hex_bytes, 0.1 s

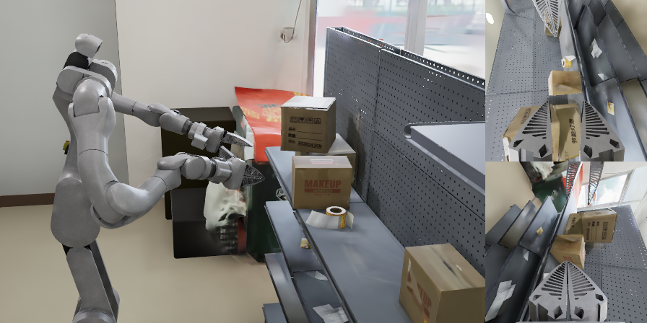R 61 705 1764, 69 37 62, 27 -93 25, 0. L 13 709 2019, 90 34 -28, -33 94 10, 79. Base. Camera 875, 0 34 94, 100 0 0

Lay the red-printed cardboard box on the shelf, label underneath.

800800800800800800FFF8008008008008008005468417FF800
